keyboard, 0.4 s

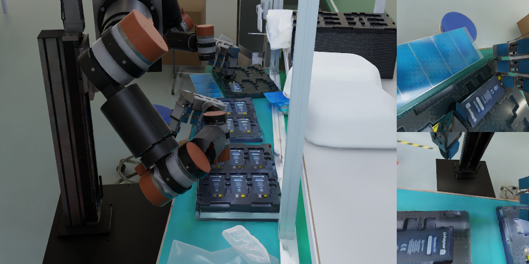R -53 779 1465, -36 91 -19, -46 -35 -81, 137, tips -101 -34 149, -160 -195 130, -132 -216 127, -102 -232 126. L 113 830 2137, -19 98 3, -23 -8 97, 81, tips -102 49 143, -128 160 144, -89 160 142, -58 168 137. Base. Camera 872, 0 47 88, 100 0 0

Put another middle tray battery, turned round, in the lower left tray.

R> z2 L> f3 x1 thumb 1 1 0
